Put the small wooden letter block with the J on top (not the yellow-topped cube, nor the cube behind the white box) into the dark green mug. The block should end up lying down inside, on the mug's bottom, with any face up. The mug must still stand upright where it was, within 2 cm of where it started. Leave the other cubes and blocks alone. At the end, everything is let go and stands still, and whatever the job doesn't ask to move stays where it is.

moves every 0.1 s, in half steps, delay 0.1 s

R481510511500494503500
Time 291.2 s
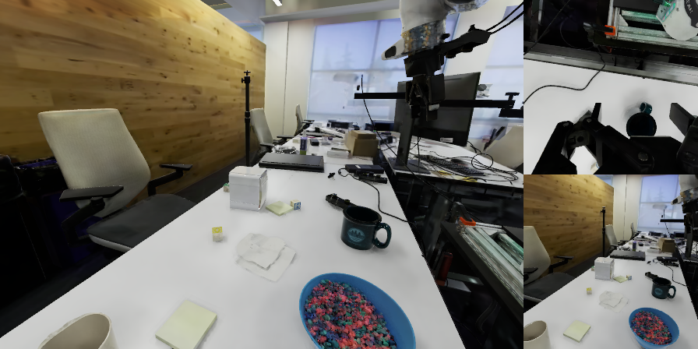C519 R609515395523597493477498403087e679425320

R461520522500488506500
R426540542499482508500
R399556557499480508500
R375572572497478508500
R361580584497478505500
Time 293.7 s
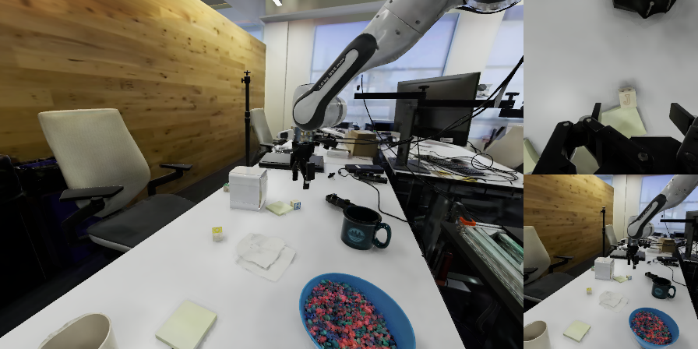C519 R538580435502600501529500404087e604448363

R494504505
R495504504
R497504503
hold
hold
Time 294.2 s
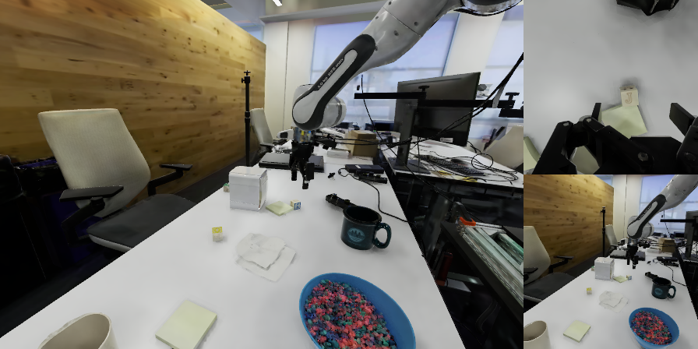C519 R537580436500600500530500405087e604448364

hold
hold
hold
R496522495500496500472
R491542492500490500472
R487556490500488500474
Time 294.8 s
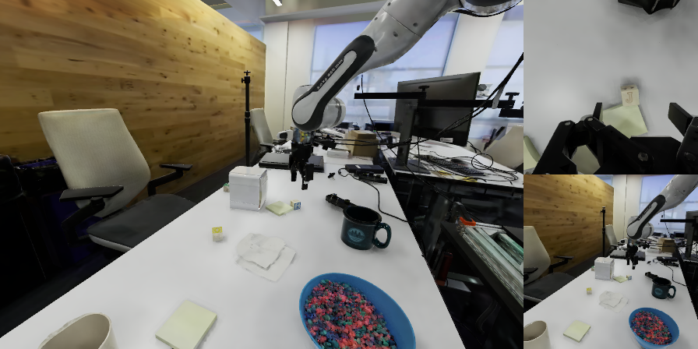C519 R537582436500600500532500405075e603450364

R488560492500488500484
R490552498500490500493
R493542501500490500500
R495530504500490500500
R497522503500492500500
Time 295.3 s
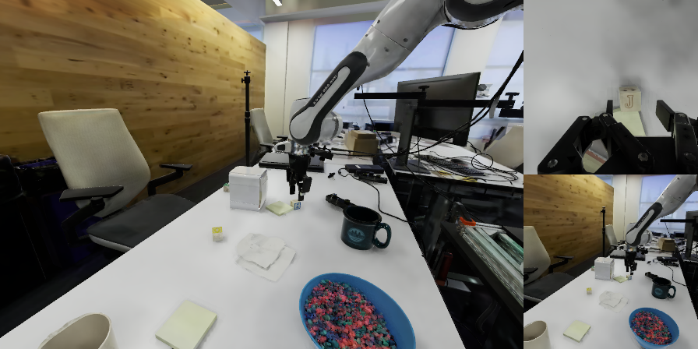C519 R535591434500600500538500408059e600454366

R497520503500492500500
R497518503500494500500
R498520501500494500500
R500518503500494500500
R500512503
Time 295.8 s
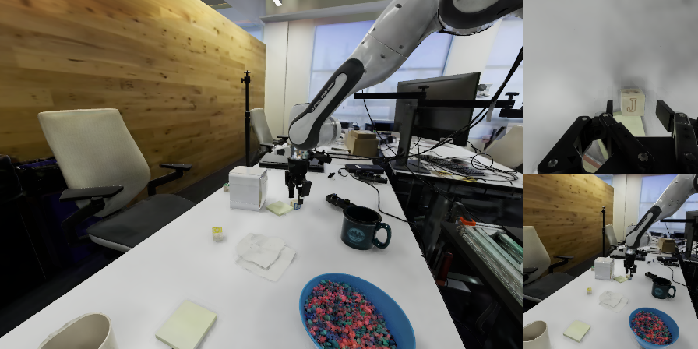C519 R535595434500600500542500409059e599456367

R500506503
hold
hold
R500500500500498500460
R500500500500500500460
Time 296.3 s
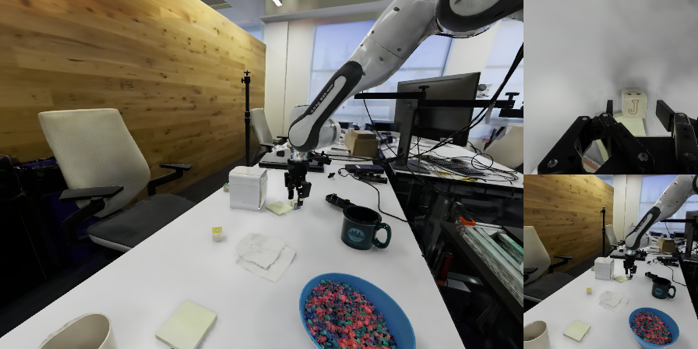C519 R535596434500600500543500410057e598457368

R503502500500500500460
R503500500500500500460
R503500500500500500461
R502500499500500500470
R502500499500500500471
